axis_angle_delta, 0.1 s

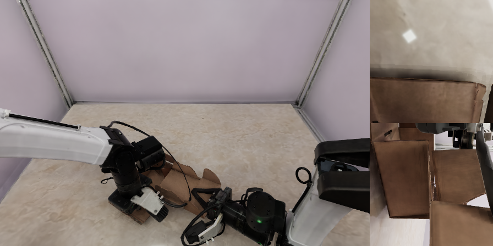R 203 -26 85, 60 79 -15, 6 13 99, 1. L 196 143 26, -3 -3 -100, -86 52 1, 0. Camera -86 4 580, 76 0 -65, 0 -100 0

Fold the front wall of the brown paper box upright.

right position: -0.3 -0.6 -0.2; rotation: -0.69 0.20 0.70 0.1; gripper: 0.0
left position: -0.1 -0.5 -0.5; rotation: 0.16 -0.84 0.52 0.5
